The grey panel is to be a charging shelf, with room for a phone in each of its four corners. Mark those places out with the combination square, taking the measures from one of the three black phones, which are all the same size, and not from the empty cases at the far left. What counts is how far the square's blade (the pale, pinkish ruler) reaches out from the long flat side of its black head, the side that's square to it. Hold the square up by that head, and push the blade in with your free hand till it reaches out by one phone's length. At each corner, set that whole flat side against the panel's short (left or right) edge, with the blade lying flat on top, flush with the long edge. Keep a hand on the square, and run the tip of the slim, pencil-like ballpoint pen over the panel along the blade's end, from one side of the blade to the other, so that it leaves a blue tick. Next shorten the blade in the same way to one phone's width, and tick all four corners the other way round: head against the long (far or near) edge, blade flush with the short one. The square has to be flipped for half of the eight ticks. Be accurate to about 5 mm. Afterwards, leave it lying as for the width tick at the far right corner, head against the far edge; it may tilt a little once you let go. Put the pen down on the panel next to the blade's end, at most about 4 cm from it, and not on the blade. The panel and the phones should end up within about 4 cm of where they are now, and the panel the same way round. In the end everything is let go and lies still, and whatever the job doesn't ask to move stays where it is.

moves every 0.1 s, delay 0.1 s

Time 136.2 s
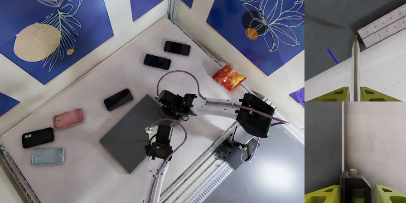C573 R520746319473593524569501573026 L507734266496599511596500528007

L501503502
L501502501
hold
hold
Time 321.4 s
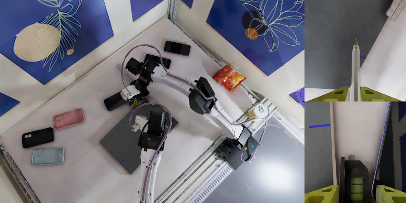C573 R477743327459581459432503573029 L509726297514587548518450585007

R497483495496493508490 L504489518507496499494
R495482496496495509490 L504489516506497500494
R493482498497496509490 L504489516506497500494
R493484498497497509490 L504489517506497500494
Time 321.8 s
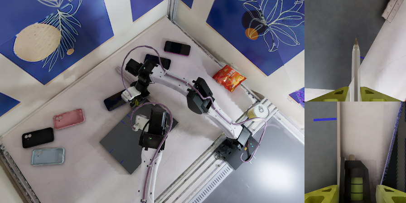C573 R478745326462581456429504570029 L510726298514587548517450585007

R493484498496497509490 L503490516506497500494
R493484498496497509490 L502491515506497500494
R492483499497497509490 L502491514506497500494
R492483499497498509490 L502490514506497499494
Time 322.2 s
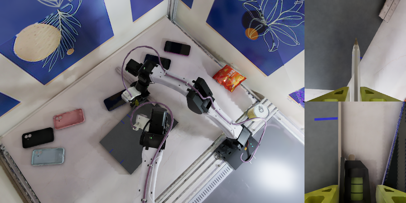C573 R478746326462581456429504570029 L510726298514586548517450585007

R492483499497498509490 L502490514506497499494
R492483499497498509490 L502491513505498499494
R492483499497498509490 L501493510504499500494
R494485500498499507490 L501496506
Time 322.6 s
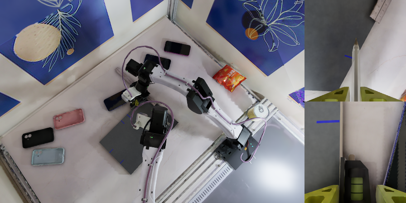C573 R478745325461580454428504569029 L511724301513585551515447583007

R495486501499499506490 L500499502
R496489501500499504490
R497490501
R497491502
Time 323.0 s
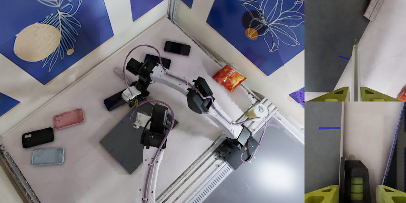C573 R477744325458577451427503568029 L511724302513584553515446583007

R497492502
R497493502
R499496501
R500497501
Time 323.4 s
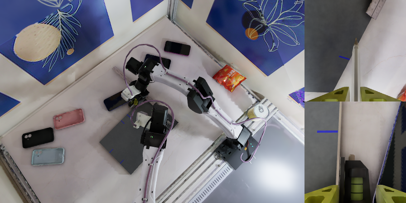C573 R476742326457576452427501568029 L511724302513584553515446583007

R500498500
hold
R502501499
R502501499
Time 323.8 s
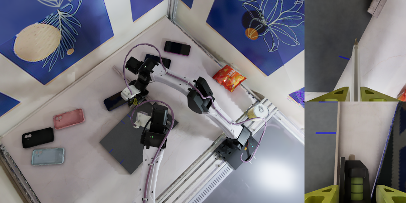C573 R475742326456576453427500568029 L511724302513584553515446583007

R502501499
R502501499
R502501499
R502501499
R502501499
R502502500
R502503500
R502505501500501499490
R503508503
R503509503501502499490
R501508505
R499503506502502501490
R496498508503502502490
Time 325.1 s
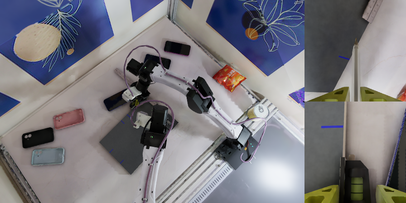C573 R477745325459577451427504568029 L511724302513584553515446583007

R497498507503502502490
R497498507503502501490
R497498507503502501490
R497498507503502501490
R498498506503502501490 L502501503
R498498505 L504502506
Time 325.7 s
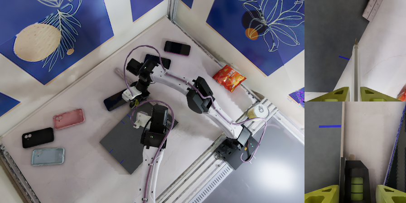C573 R477745325458577452427503568028 L511724302513584553515446583007

R501498502 L508505513
R502498499 L511509517
R502499498 L510509512
R502499497 L511510509
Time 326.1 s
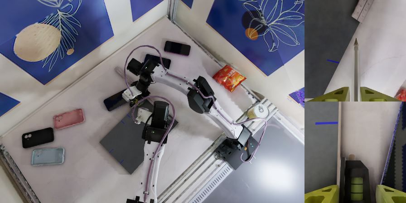C573 R478745326458578453428502569028 L512725308513583554515444582007

R501499497 L509510507499499500494
R502499497 L508508509
R502499496 L506510506
R503499495 L504509505
